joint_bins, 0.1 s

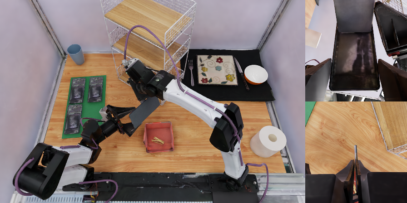R joints 53 115 113 -49 11 16, 327 82 203, 53 36 -77, 55 -84 -1, 4. L joints -21 71 3 66 29 -116, 233 97 184, 65 -76 -3, 36 28 89, 75. Camera -162 5 971, 51 2 -86, 1 -100 -2

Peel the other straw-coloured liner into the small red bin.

128 128 128 128 128 128 11 128 128 128 128 128 128 101
